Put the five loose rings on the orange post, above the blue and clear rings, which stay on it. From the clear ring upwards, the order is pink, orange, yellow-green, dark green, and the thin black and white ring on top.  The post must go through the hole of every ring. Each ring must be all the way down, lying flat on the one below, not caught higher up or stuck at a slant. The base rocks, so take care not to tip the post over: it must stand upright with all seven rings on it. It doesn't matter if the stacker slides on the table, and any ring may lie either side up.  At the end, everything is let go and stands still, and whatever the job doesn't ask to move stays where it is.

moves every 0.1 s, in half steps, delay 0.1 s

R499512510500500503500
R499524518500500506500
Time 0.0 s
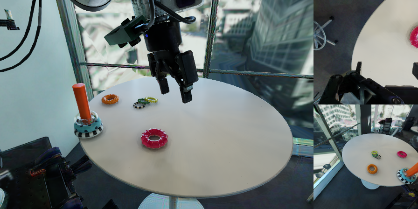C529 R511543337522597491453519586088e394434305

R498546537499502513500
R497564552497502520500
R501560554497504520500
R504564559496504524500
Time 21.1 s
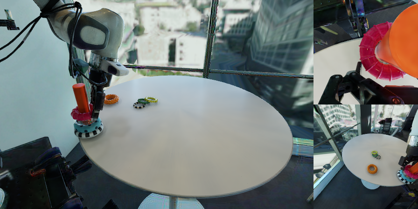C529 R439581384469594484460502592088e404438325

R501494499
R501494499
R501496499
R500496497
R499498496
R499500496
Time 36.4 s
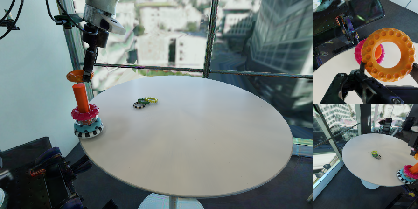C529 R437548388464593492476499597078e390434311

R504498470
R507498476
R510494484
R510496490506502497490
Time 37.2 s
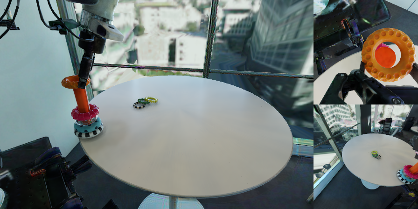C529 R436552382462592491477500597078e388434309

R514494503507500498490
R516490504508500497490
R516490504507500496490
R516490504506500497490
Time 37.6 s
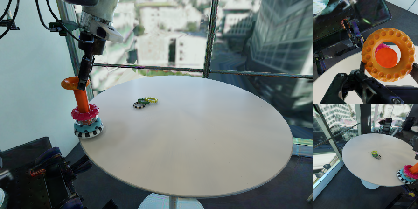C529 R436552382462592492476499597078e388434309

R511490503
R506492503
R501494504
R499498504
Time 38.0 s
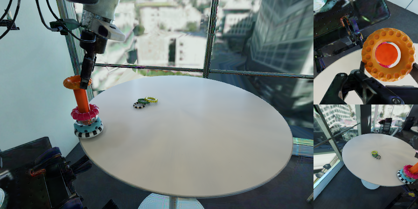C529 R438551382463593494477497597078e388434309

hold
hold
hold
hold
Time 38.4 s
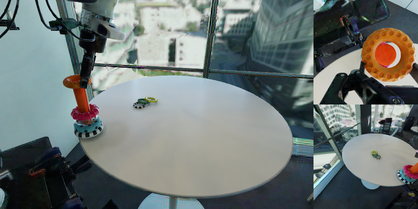C529 R437551382463593494476497597078e387434309

hold
R504506504
R507510507
R507512507
R506518506
R506524506
R504524504
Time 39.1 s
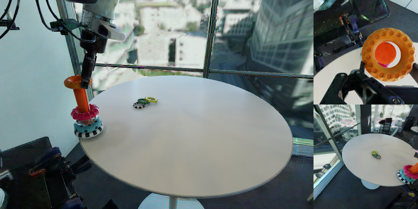C529 R438551383464593494477497597078e388434309

R501526501
R500528500
R499526499
R499526499
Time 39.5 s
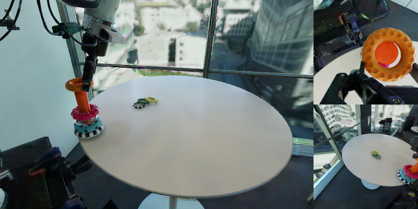C529 R438554383464593494477497597078e389434310

R496526499
R497524500501500501460
R497526500501500501460
R497526500501500501460
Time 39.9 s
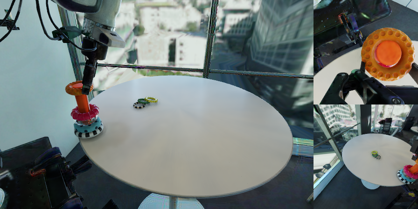C529 R438556382464593494477497597076e389434311

R499526499
R499526499
R499528501
R499526501
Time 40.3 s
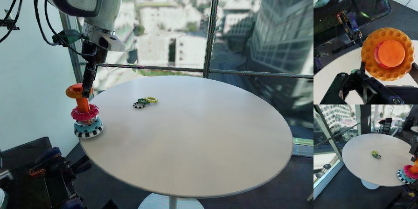C529 R438559382464593495478497597076e390434311

R499526501
R499528501
R499526501
R499528501
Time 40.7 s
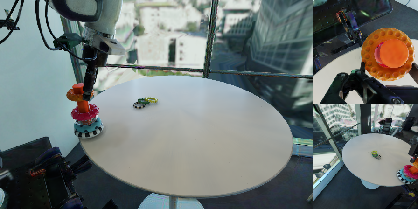C529 R438562382464593495478497597076e391434312

R499528501
R497526503
R497526503
R497528503
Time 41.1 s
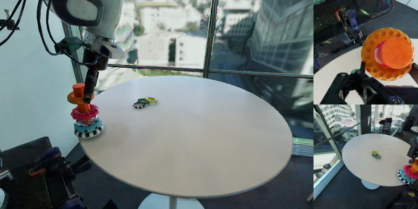C529 R438565382464593495478497598076e393434313

R499526501
R499528501
R499528501
R497526503
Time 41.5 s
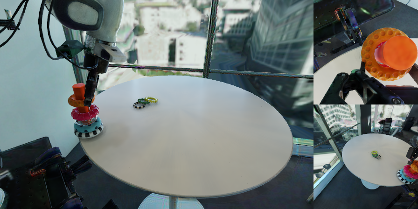C529 R438567382464593495478497598076e394435314

R497528503
R497528503
R497526503
R497526503
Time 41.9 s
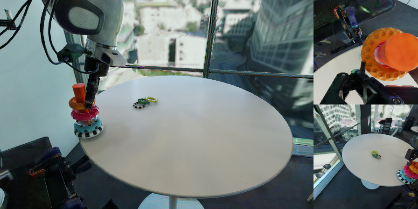C529 R438569382464593495478497598076e395435316

R497526503
R497526503
R496526501
R496520501
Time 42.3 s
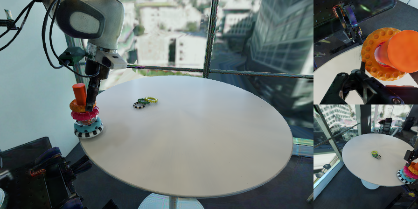C529 R438572382464593495478497598076e397435317

R496516501
R497512503499496501514
R497510503499496501512
R497510503499498501512
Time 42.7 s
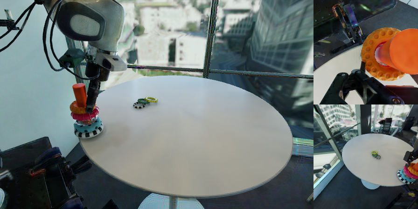C529 R438573382464593495478497598078e397435317

R497508503499498501507
R500508503
R500506503
R501504504
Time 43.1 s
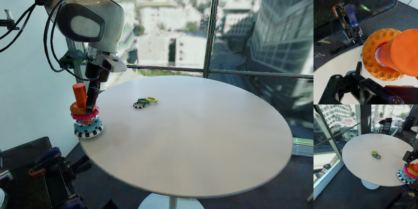C529 R437574381463593494478497597088e398436318

R501500504
R501498504
R501496504
hold
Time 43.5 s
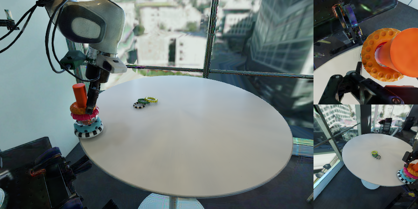C529 R437574382463593494477497597088e398436319

hold
hold
hold
hold
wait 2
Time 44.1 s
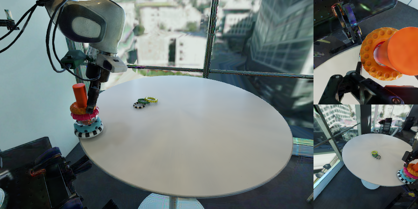C529 R437574382463593494477497597088e398436319

hold
hold
R511488500500500500495
R524478504500500500495
R547470520
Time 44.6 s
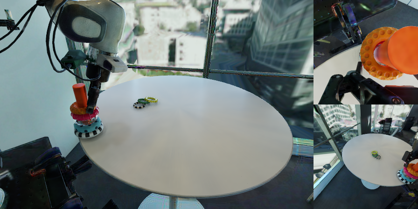C529 R438574383463593495477496597082e399436319

R564466537499500499500
R560472539
R562490549497500497500
R563508556496502496500
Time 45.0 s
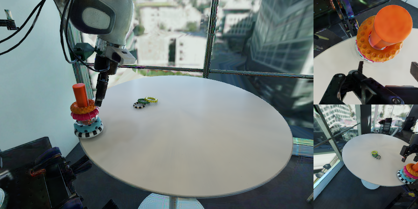C529 R445569387464593496477495597082e401436320

R568518565497504494500
R555520556496504496500
R556524560497504494500
R559524566497504492500
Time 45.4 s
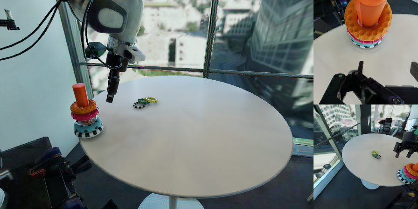C529 R453570395466594496478497597082e408439326

R566524575498504490500
R556520566498504490500
R558524570500504489500
R561526573501504487500
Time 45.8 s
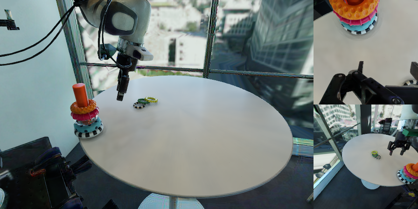C529 R462573404470595495479498598082e415444332

R568528580501506487500
R556522566501504490500
R559524568500504489500
R565526571501504487500
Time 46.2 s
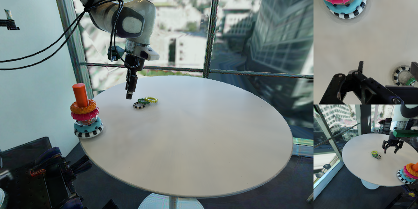C529 R469576412473596496480499598082e419448337

R571528580501506487500
R558524567501506490500
R559526568501506490500
R563528573500504489500
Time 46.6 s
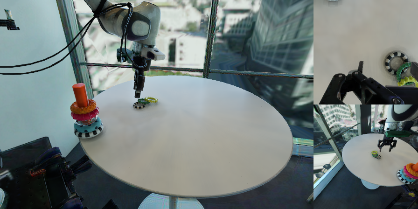C529 R476579420478597497482499598082e424454343

R569528578501504487500
R559524568501504490500
R553526563503504491500
R548524554501504493500
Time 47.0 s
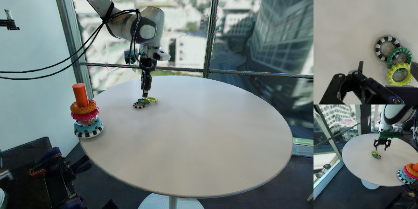C529 R485583430482598497483500599082e429461349

R545520549500504494500
R539518543500504494500
R533514538
R525510529
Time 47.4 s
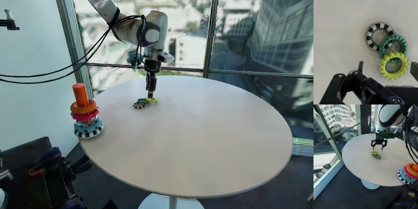C529 R489587435484599498484499599082e431466353

R520506525
R519504521
R517504520
R516504518
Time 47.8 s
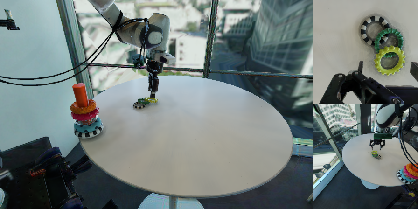C529 R492589438485599498484499599082e433471355

R516504518
R512502514
R510500510
R507498507
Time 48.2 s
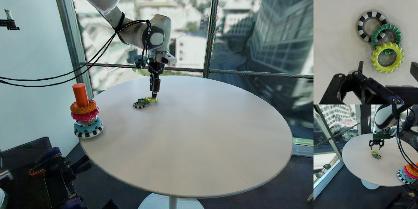C529 R493590440485599498484499599082e434473356

R504494504
R503494503
R503494503
R503494503
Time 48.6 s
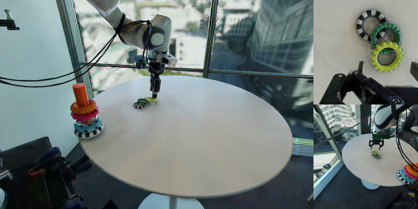C529 R494590440485599498485500599082e434473357

R501496501
hold
hold
hold
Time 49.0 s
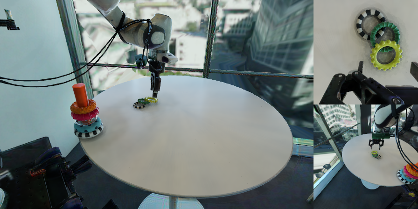C529 R494589440485599498485500599082e435474357

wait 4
R494508503493500507500
R492518506488500516500
R492528509482500524500
R495534514482500527500
R500534517485500524500
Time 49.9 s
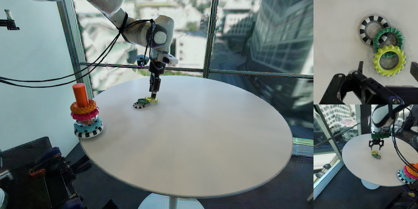C529 R492591438476596488485508598082e437480359

R503534520492502517500
R505530521497502511500
R500526520500502508500
R497514517502502507500
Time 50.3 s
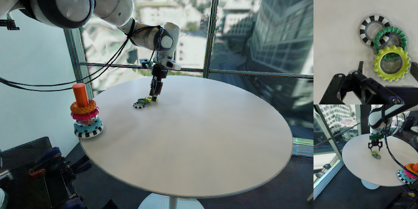C529 R492596439470594483484513598082e440491362

R496510516503502506500
R495510514
R493506513
R495504511
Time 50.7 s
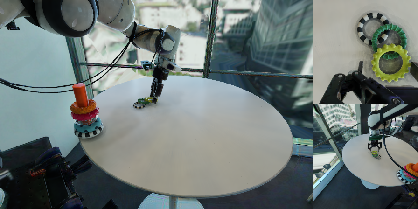C529 R492598440469594483484513598082e440495363

R495500511
R495498511
R493498510
R493498510
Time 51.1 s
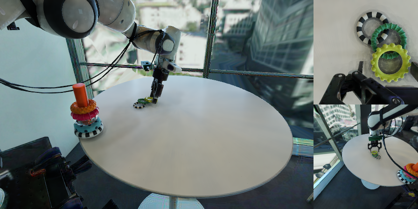C529 R493598440469594483484513598082e441496363

R493500507
R494500506
R496500504
hold
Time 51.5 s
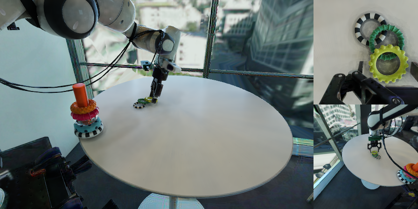C529 R492598441469594484484512598082e441496363

hold
hold
hold
hold
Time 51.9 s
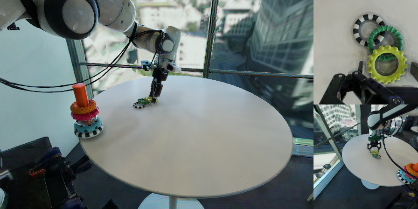C529 R492598441468593484485511598082e441496363

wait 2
R500500500500498500460
R500500500500498500460
R500500500500498500460
R500500500500498500460
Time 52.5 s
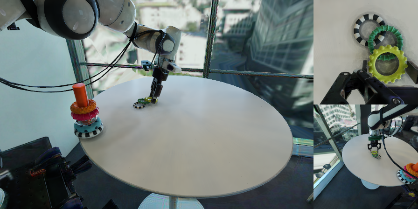C529 R492598441468593484485511598066e441496363

R500500500500498500460
R500500500500498500460
R500500500500498500460
hold
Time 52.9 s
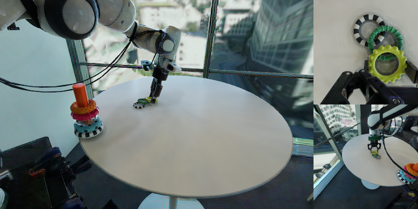C529 R492598441467593484485511598066e441496363

hold
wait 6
R500482497
R500464497
R486430483501498499490
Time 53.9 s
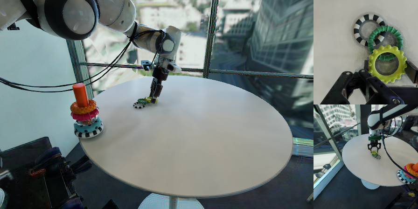C529 R492597441467593484484511598066e441495363

R470400468501496499490
R442378439504492496490
R418368409504488496490
R427400415504490496490
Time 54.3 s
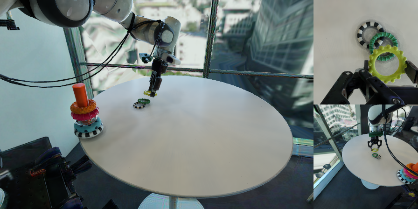C529 R489584440469594485481509598066e438484360

R412410395506488494490
R402422383508486494490
R390424369511484491490
R411440388510488493490
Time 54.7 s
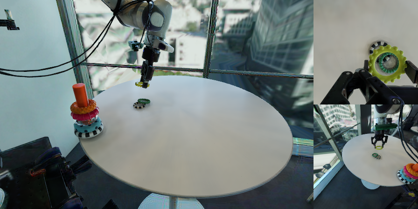C529 R479572431472595486474507596066e429464351

R405434383511488491490
R411442391513490493490
R411446394514490491490
R415450398514490491490
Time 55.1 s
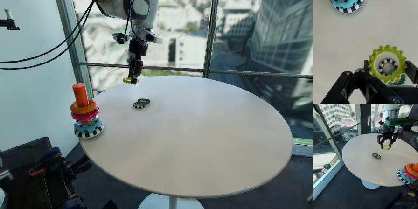C529 R470563420474596487468504594066e420450341

R431460413513492493490
R434462416513492493490
R434462416513492493490
R431462413514492491490
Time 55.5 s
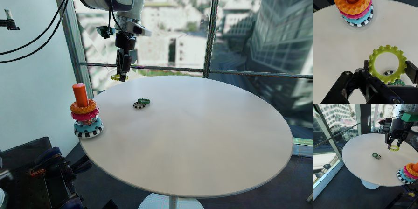C529 R460556410477597489461501592066e408441330

R439468425513494493490
R437466422511494491490
R434466419511494491490
R429466415514494491490
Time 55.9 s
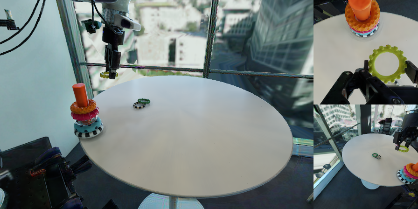C529 R453551403479597490457500590066e400437321

R441474426513496493490
R441480423513496493490
R441486426511496491490
R441492429511498491490
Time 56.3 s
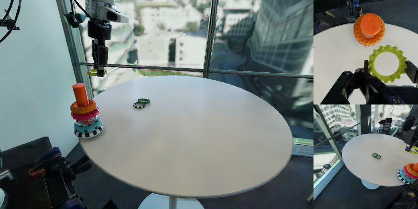C529 R445546395481598492453498588066e389434312

R451498441510498493490
R455506448510500493490
R463516455510500496490
R467522462510502496490
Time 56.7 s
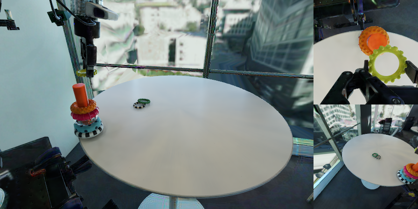C529 R439544388483598493451497587066e382434304

R471522467508502497490
R475520471507502496490
R481516476507502496490
R483520480507502496490
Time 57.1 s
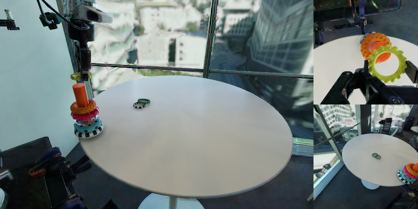C529 R436546384483598494451497587066e378434301

R486522483507502496490
R486526483507502496490
R487524485508502497490
R488520486508502497490
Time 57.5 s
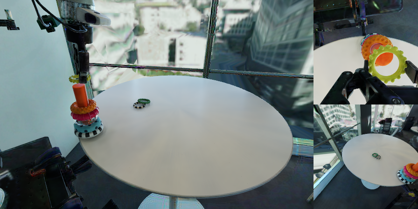C529 R435548383483598494451497587066e378434300

R491514489508502497490
R491510489507502496490
R493508490507504496490
R493508490507504496490
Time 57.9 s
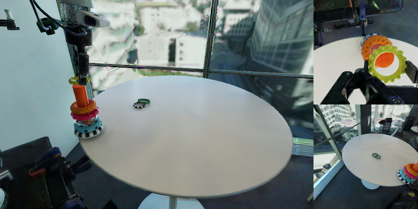C529 R435549383483598495450496587066e377435300

R491508489506502497490
R491506489
R493504493
R497502497
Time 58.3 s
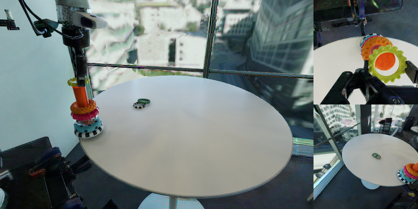C529 R434550382485599497451495587066e375435298

hold
R503500503
R504500504
R504500504
